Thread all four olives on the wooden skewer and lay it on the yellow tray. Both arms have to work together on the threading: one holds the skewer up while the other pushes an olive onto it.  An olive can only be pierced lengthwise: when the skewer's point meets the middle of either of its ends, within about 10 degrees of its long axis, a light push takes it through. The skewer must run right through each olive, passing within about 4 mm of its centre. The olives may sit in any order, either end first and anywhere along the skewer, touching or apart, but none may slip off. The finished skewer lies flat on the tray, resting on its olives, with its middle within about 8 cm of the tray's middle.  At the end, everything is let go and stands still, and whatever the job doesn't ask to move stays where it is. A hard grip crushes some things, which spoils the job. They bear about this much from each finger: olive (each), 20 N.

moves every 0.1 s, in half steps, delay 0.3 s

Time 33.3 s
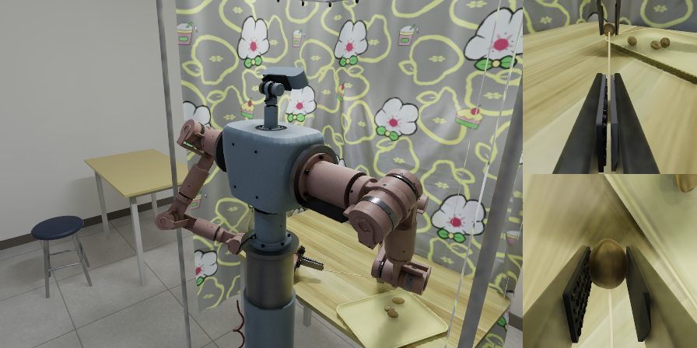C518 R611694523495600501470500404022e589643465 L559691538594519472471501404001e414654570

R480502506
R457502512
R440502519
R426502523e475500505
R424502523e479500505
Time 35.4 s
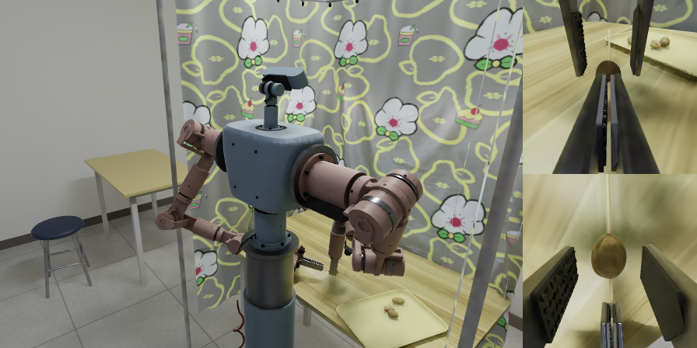C518 R570691535495600501470499405043e576640472 L559691538594520472471501404001e414654570

hold
hold
R506500498e502500499
R522498500502498499500e502502499
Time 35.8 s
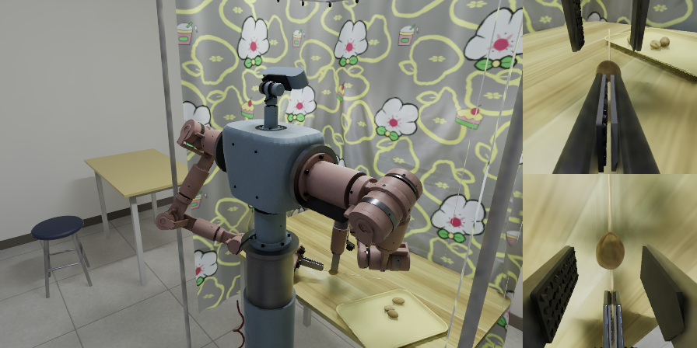C518 R571687535494600501470499405043e579639473 L559691538594520472471501404001e414654570

R540498499502496499500e504504495
R562498494503496501500e505506494
R579498488504498499500e508508490
R592500479503498498500e509510489
R603502466501498497500e509508489
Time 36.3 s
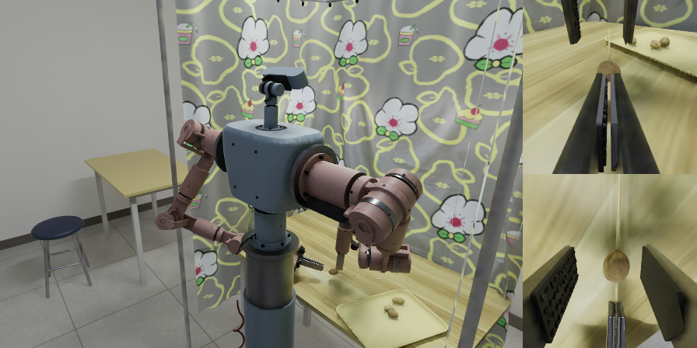C518 R577687535494600502474501404043e580639473 L559691538594520472471501404001e414654570

R606504457501500497500e511508488
R605506445498500497500e513510487
R603508435496500498500e513510487
R592508433496500498500e512510485
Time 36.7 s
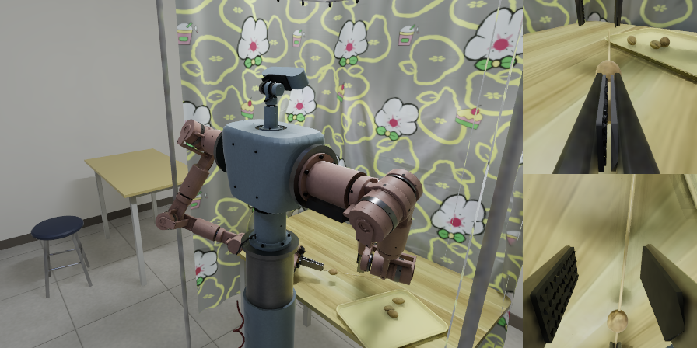C518 R596687530496600505478503403043e582641471 L559691538594520472471501404001e414654570

R581508430495502496500e512510485
R564508437e508508487
R544506451496500498500e505506489
R526504468e505504494
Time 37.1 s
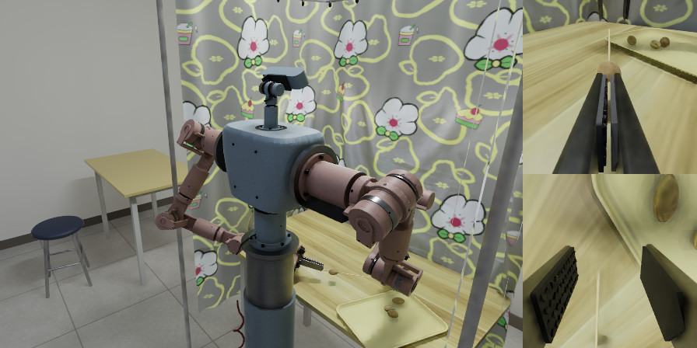C518 R617688517498600502480502402043e584643468 L559691538594520472471501404001e414654570

R511502488e503502498
hold
hold
hold
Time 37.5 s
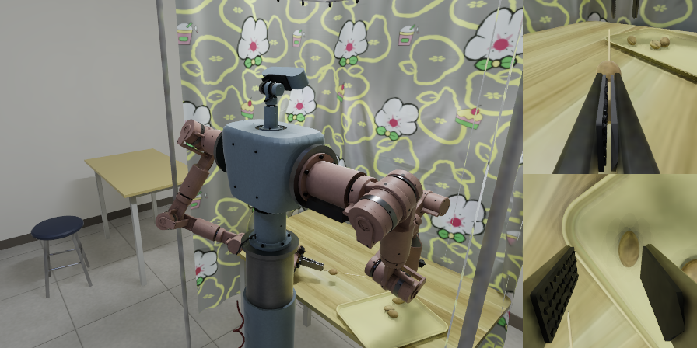C518 R625689509499600500480500402043e585644466 L559691538594520472471501404001e414654570

hold
R494510495500500500487
R489522488500500500487
R482540481500498500494
R479554476e493530444
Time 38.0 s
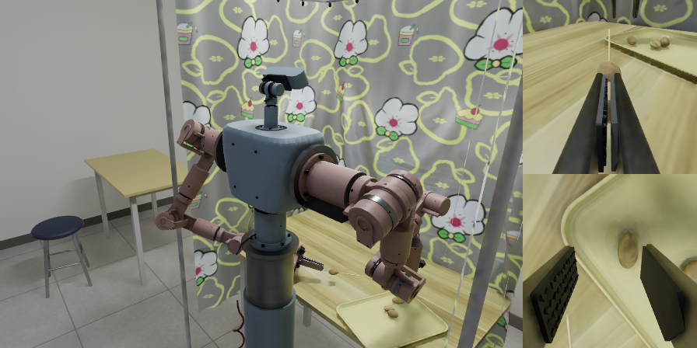C518 R625690508499600500480500402040e585644465 L559691538594520472471501404001e414654570

R485556481e503526447
R497552488
R498536494
R496522498
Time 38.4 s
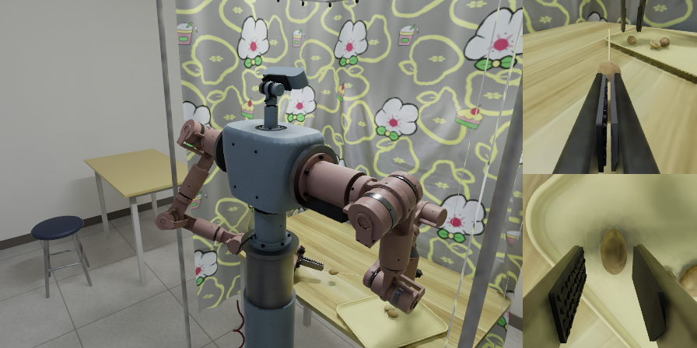C518 R622699504500600500480500402031e582649458 L559691538594520472471501404001e414654570

R498508501500500500486e509502489
R500502500500498500486e513502491
R502502499500498500494
R502500499
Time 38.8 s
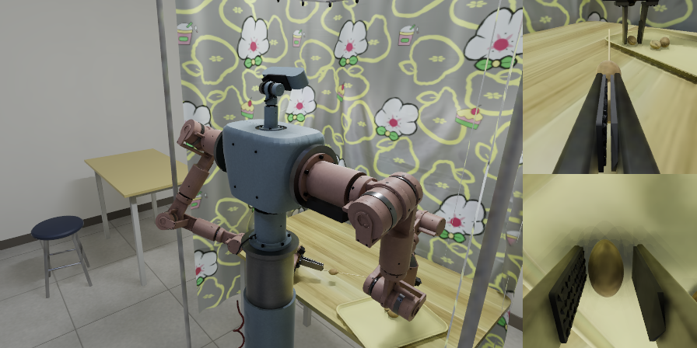C518 R622704504500600500480500402027e582651455 L559691538594520472471501404001e414654570

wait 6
R499492503
R499486506
R498474526499504498500
R498466543499508498500
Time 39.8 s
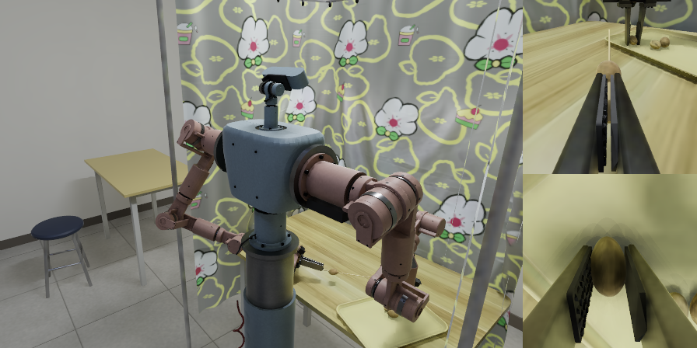C518 R622704504500600500481500402020e583650454 L559691538594520472471501404001e414654570

R498466562499510496500e518472544
R496468573499512496500e518468548
R498476557499508496500
R498484540501506497500
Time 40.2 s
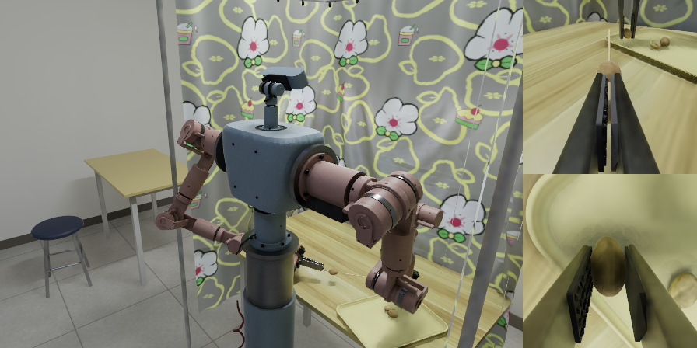C518 R621699509501600499476499403020e584648459 L559691538594520472471501404001e414654570

R498492518
R499496506e512498497
Re512502492
hold
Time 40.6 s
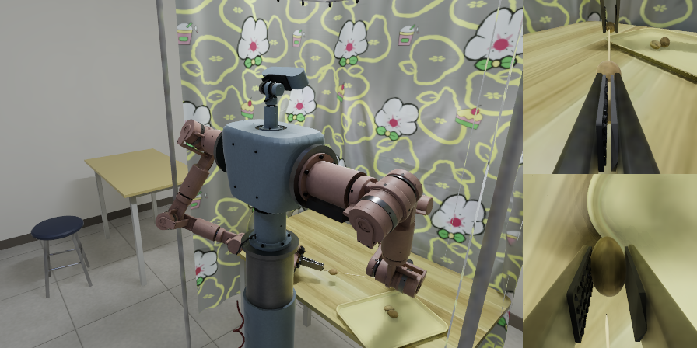C518 R621695519503600498471499404020e586643467 L559691538594520472471501404001e414654570

hold
hold
R493500500
R487498499
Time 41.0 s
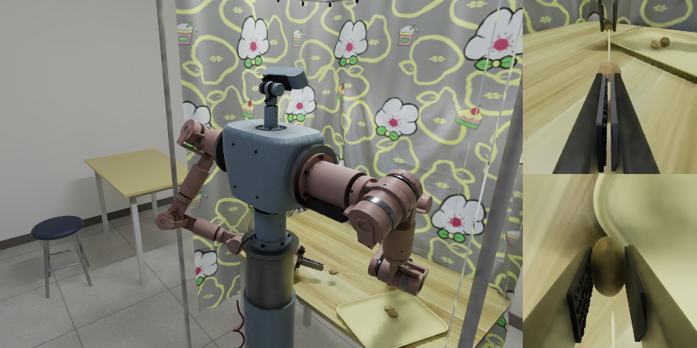C518 R620695520503600499470500404020e587643466 L559691538594520472471501404001e414654570

R482498502
R479500505e506504491
R472502509e508502490
R468502510
R472502509
R476500507
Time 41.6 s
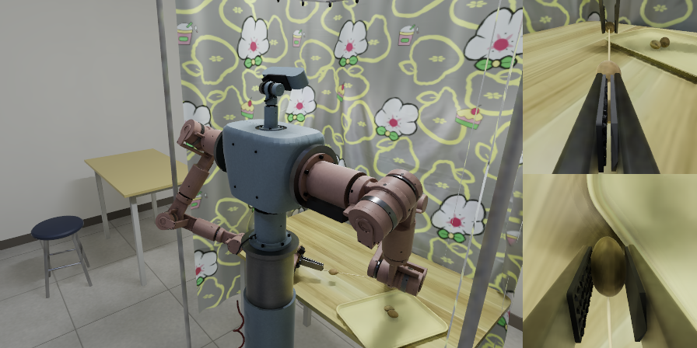C518 R616695521503600499470500405020e586643466 L559691538594520472471501404001e414654570

R486500505e507502495
R496500501e513500494
hold
hold
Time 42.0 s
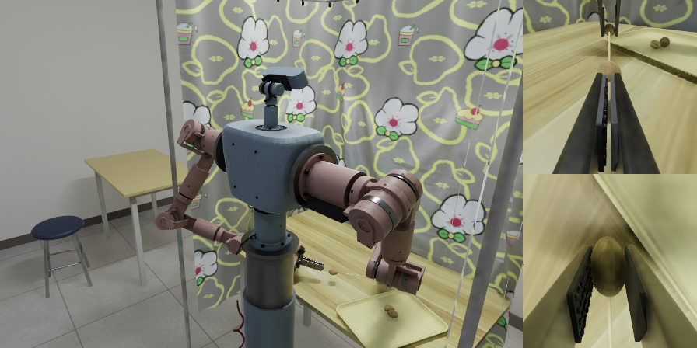C518 R611695523503600499470500405020e585643466 L559691538594520472471501404001e414654570

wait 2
R491500504
R480502506
R462502511
R442502518e485500503
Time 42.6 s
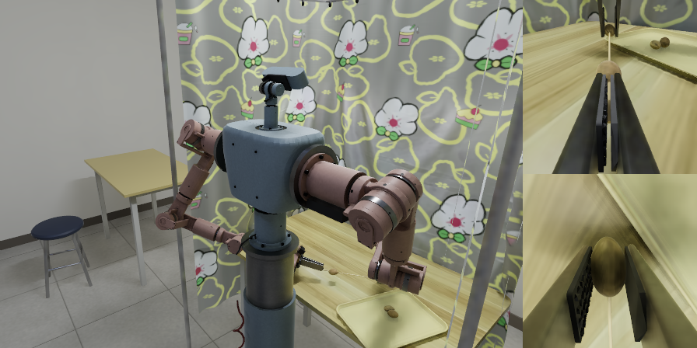C518 R611695522503600499470500405020e586644465 L559691538594519472471501404001e414654570

R431504520e485500503
R428504522
R426502523
R426502523
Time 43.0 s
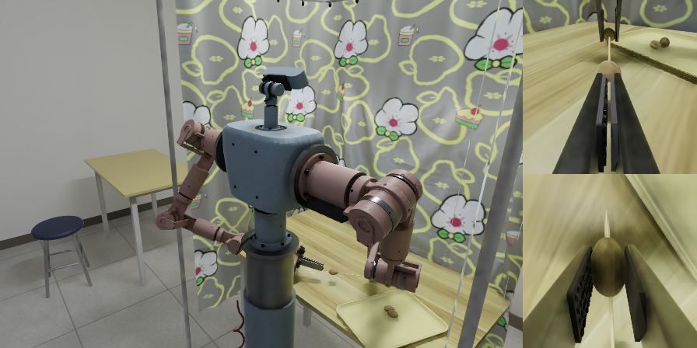C518 R603695525504600498469500405020e582644466 L559691538594519472471501404001e414654570

R431502523e485494510
R433502522e492492510
R454502514
R471500510
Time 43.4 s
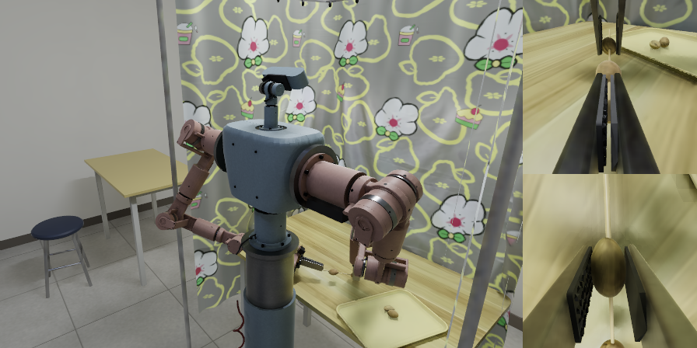C518 R588696529504600498469500405020e576643468 L559691538594520471471501404001e414654570

R486500505500498500525
R496500501500498500525e526498499
R503482498500500500508e538492503
R515464497
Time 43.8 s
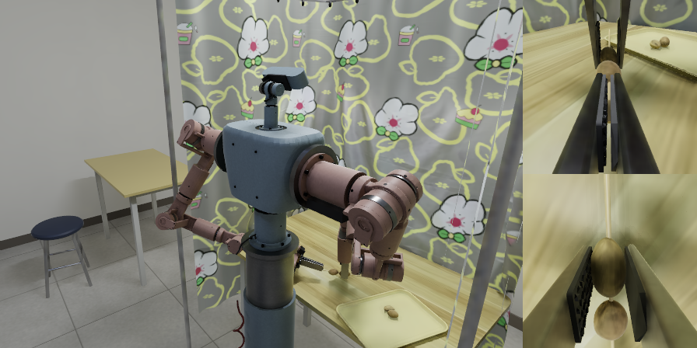C518 R579696532504600498470500405035e575642470 L559691538594519472471501404001e414654570

R513458498
R513458498
R507474500e524490508
R503492501e518494502
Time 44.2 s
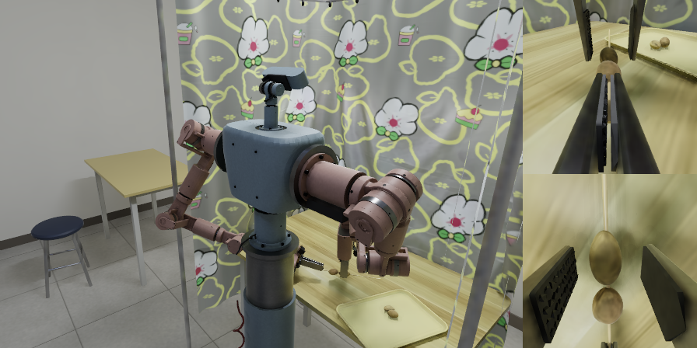C518 R580692532504600498471499404044e579640471 L559691538594519472471501404001e414654570

hold
hold
R504500499e499500498
R517498496e499502498
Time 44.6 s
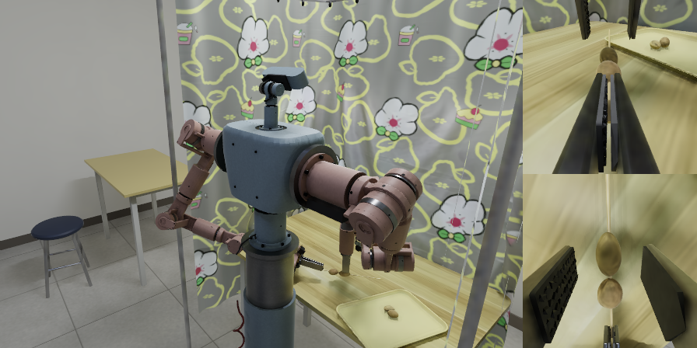C518 R581687532503600499471500404044e582639473 L559691538594519472471501404001e414654570

R532498490498498501500e501504494
R548498482497496502500e503506493
R561498473498496504500e503508491
R569500463498496504500e504510488
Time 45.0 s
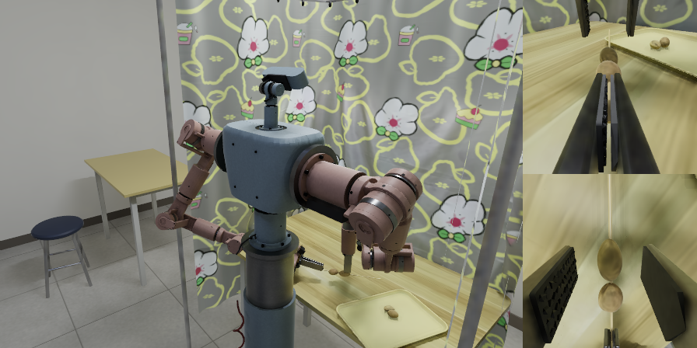C518 R583687531503600498472499404044e582639472 L559691538594519472471501404001e414654570

R576502451496498505500e504510488
R578504440495500506500e505510487
R575506432493500505500e505510487
R568508429493498505500e507510488
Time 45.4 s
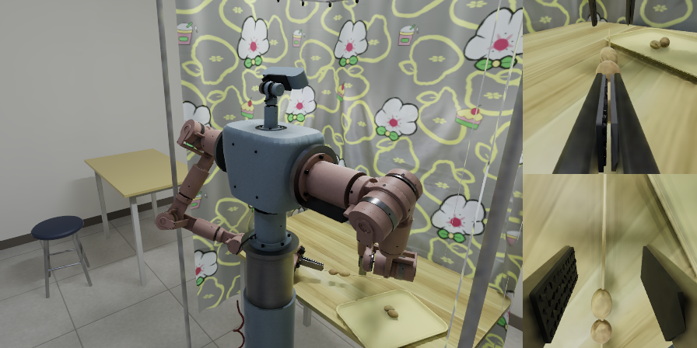C518 R596686525501600497477497403044e583641470 L559691538594519472471501404001e414654570

R560508428493500507500e508510487
R549508430493502507500e508508487
R539506437495502506500e505508489
R527506450e503506491
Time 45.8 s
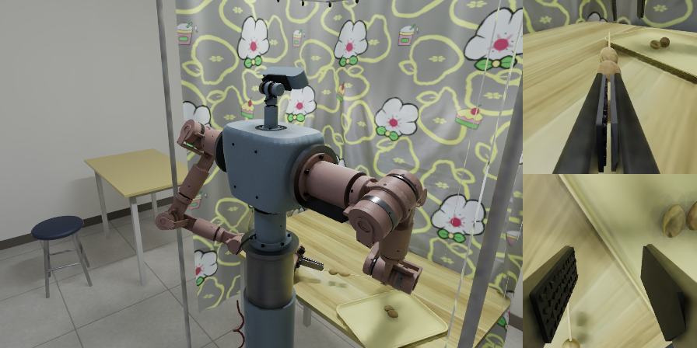C518 R611688512497600492481492402044e584643468 L559691538594519472471501404001e414654570

R516504470497502502500e503504493
R505502489e502500499
hold
hold
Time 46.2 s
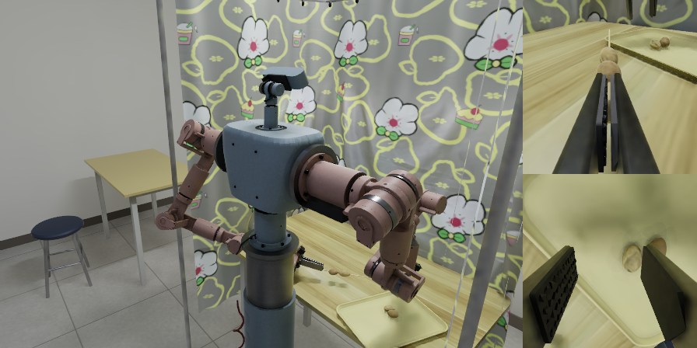C518 R619689500493599489481488403044e585644466 L559691538594519472471501404001e414654570

hold
hold
R502508492500500500483
R503518483500502500483
R504536471500504500492
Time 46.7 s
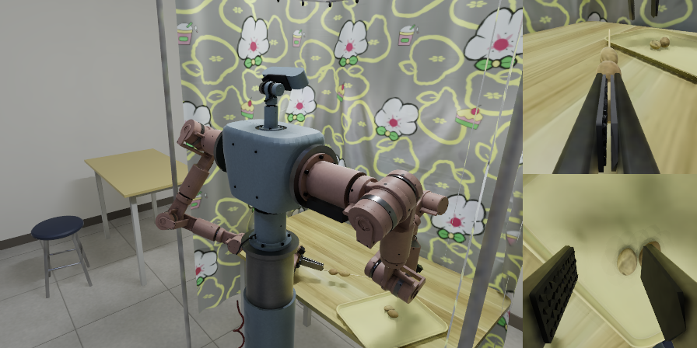C518 R619689500493599488481487403044e585645465 L559691538594519472471501404001e414654570

R505548461e501528448
R500552468500502500500e501526451
R500550478
R492540488
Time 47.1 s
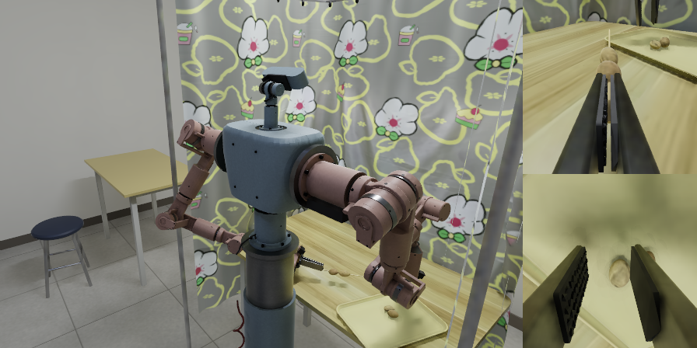C518 R620694495492599488479487403028e584647462 L559691538594519472471501404001e414654570

R487530495
R479514502
R475502505e502504489
R473496506e507504488
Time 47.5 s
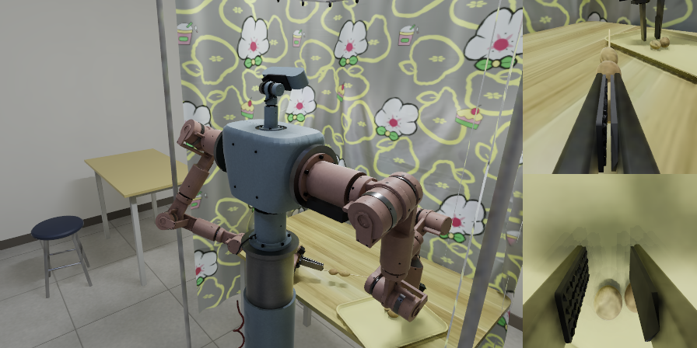C518 R619703491493599488478487403027e583650455 L559691538594519472471501404001e414654570

R476496504
R479498505
R479502505
R485504503
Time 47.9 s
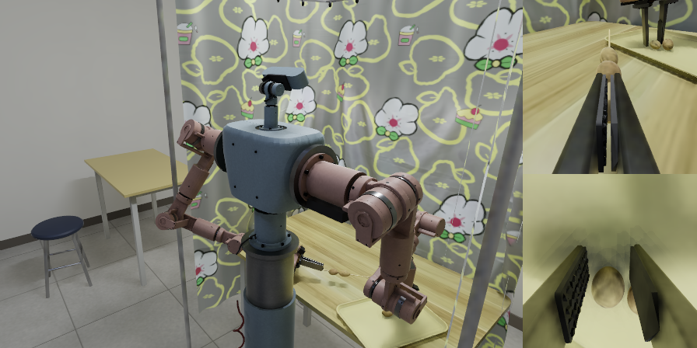C518 R614703493493599488478487403027e581651453 L559691538594519472471501404001e414654570

R489504502e512502489
R496502501498502501490e520502486
R499500498497500499490
hold
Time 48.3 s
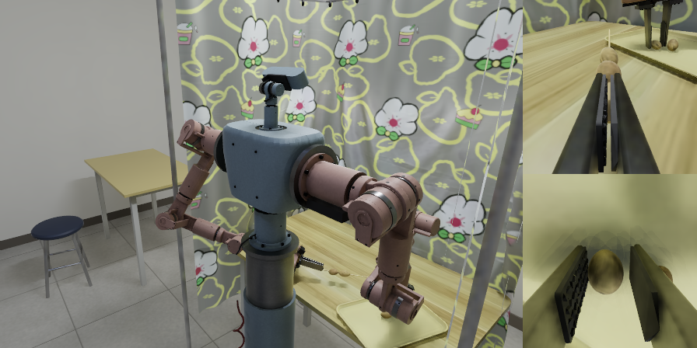C518 R610704493492599488478487403027e580652452 L559691538594519472471501404001e414654570

hold
hold
hold
R501494504502500499507
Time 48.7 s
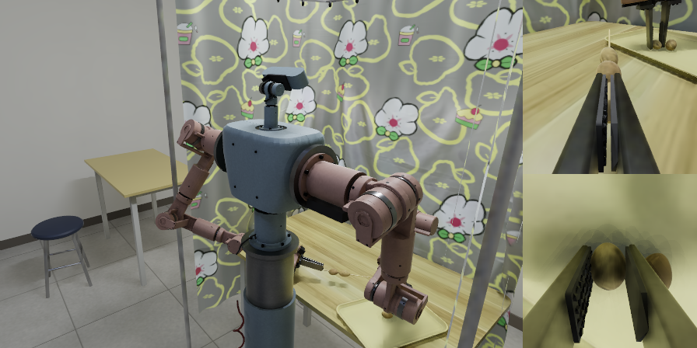C518 R610704494493599488478486403021e581652451 L559691538594519472471501404001e414654570

R502486506
R510478525503502498500
R516474545505502497500
R524476571509504496500e528478534
R530482583513506494500e530474537
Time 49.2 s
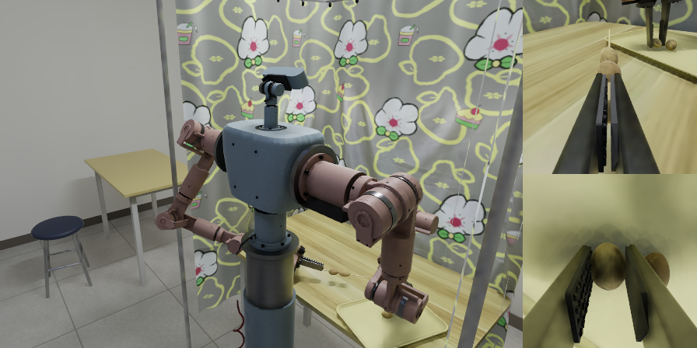C518 R611701495493599489477487404021e583651453 L559691538594519472471501404001e414654570

R532484582512504492500
R527486579510504493500
R521490559507504495500
R513492540
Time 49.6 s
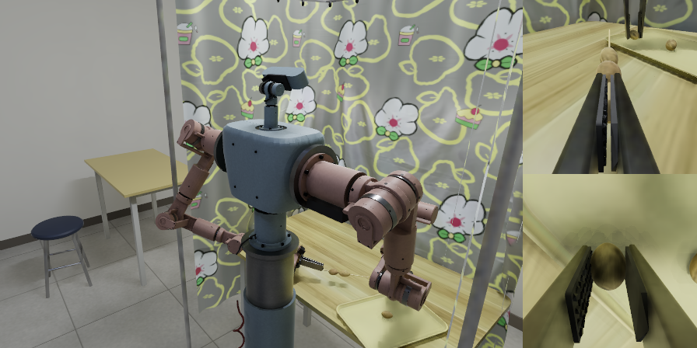C518 R616698511497600496473495404021e587647460 L559691538594519472471501404001e414654570

R505496518e516494502
R502498506e514500493
hold
hold
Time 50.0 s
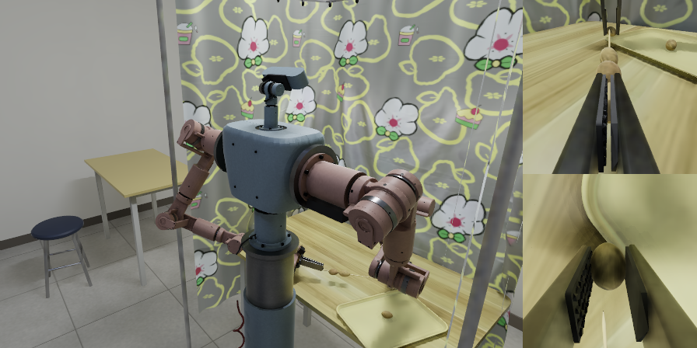C518 R619696519499600499471499404021e588643466 L559691538594519472471501404001e414654570

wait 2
R497494499
R496488501
R496488501
R494488502
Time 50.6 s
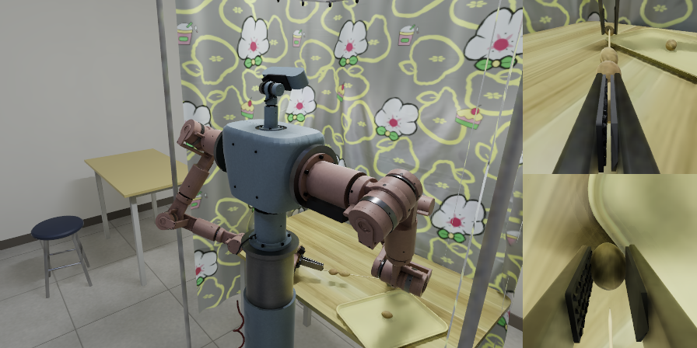C518 R619696520499600499471499404021e589643465 L559691538594519472471501404001e414654570

R491492504e512502492
R485498506e511502488
R478500507
R470502509
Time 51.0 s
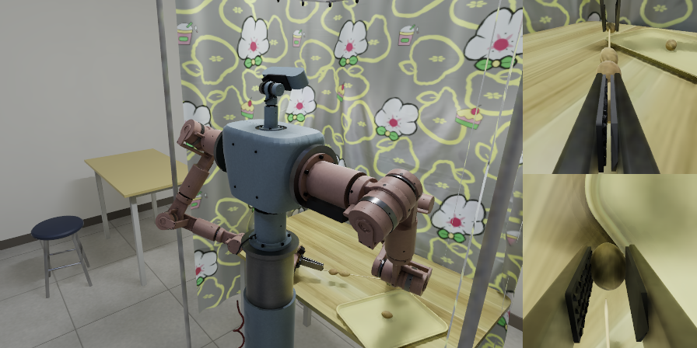C518 R618694520499600499470499404021e589643466 L559691538594519472471501404001e414654570

R473502506
R477502506
R489500505e507502493
R495500503e512502492
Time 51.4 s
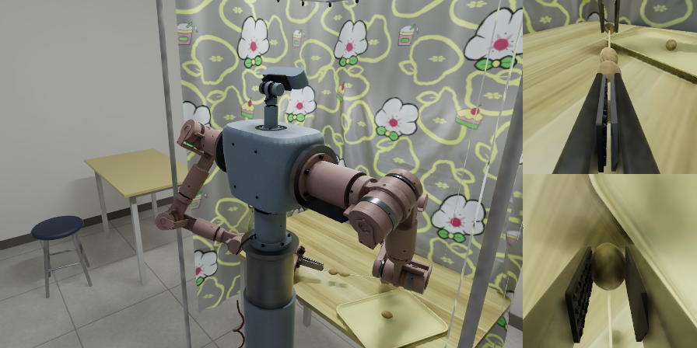C518 R613694522499600499471499404021e589643465 L559691538594519472471501404001e414654570

hold
hold
hold
R491500501
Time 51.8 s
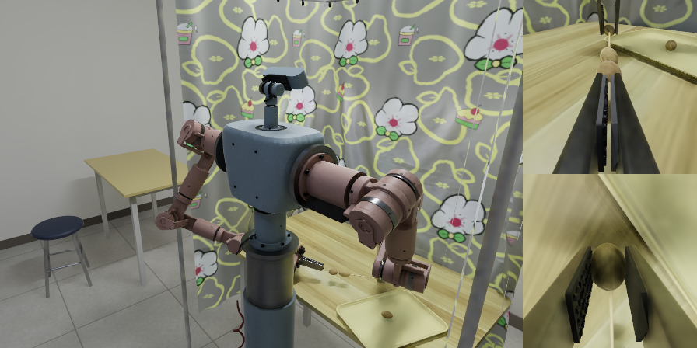C518 R611694522500600499471499404021e589643465 L559691538594519472471501404001e414654570

R483500504
R463502510
R448502516
R434502521e479502502
R430502521e484502501
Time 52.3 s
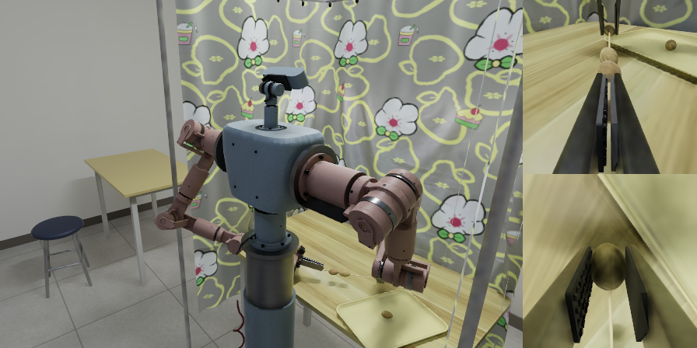C518 R610694523500600498470499405021e588643465 L559691538594519471471501404001e414654570

R437502521
R440502519
R454502514
R472502509e505500497
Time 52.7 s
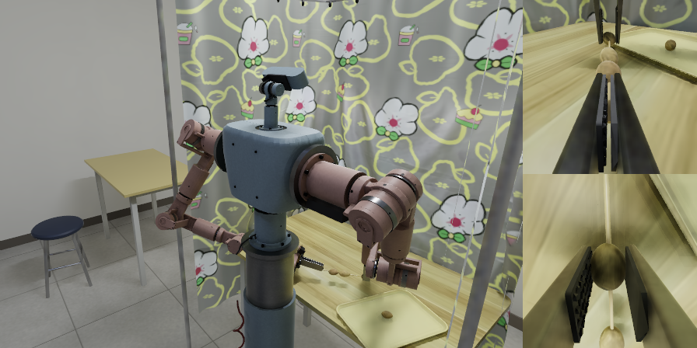C518 R597694526500600499470499405021e584643467 L559691538594519471471501404001e414654570

R486500505503500501524e520500494
R497498502502498499524
R508486497499500498509
R511470498
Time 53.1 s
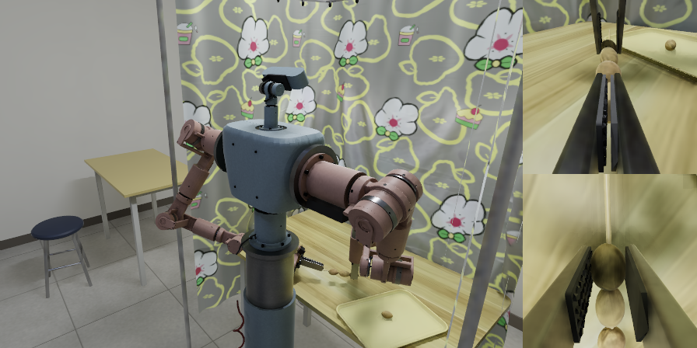C518 R588695529499600499470499405028e580643468 L559691538594519471471501404001e414654570

R511466498e535488505
R512466497e539486505
R511480498
R504494502
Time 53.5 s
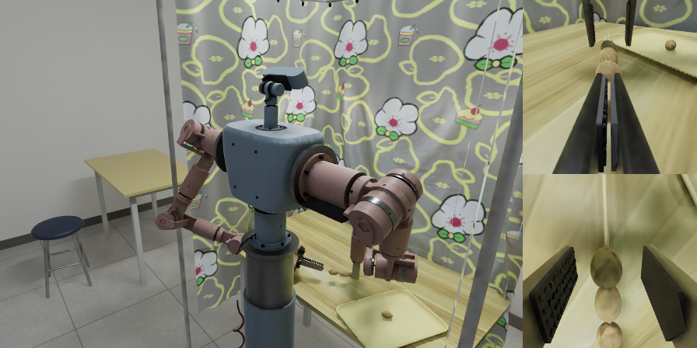C518 R589690529499600499470499405044e584641469 L559691538594519471471501404001e414654570

hold
hold
R512498489498502501500e498504497
R547498458493508500500e493508493
